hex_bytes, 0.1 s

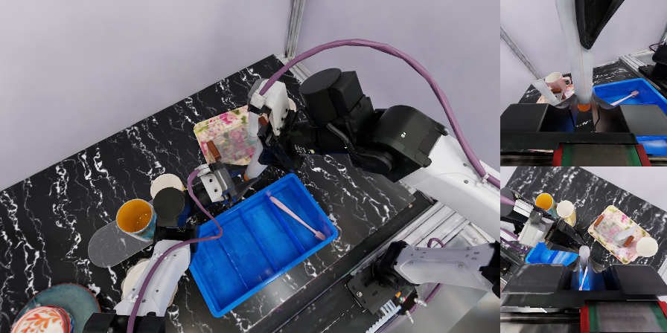R 28 473 245, -74 61 27, 40 8 91, 14. L 6 570 250, 88 -10 46, 47 18 -86, 27. Camera 757, 0 91 42, 100 0 0

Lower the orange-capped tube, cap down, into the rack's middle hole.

8008008008067F87FEFFF800800800800800800FFF
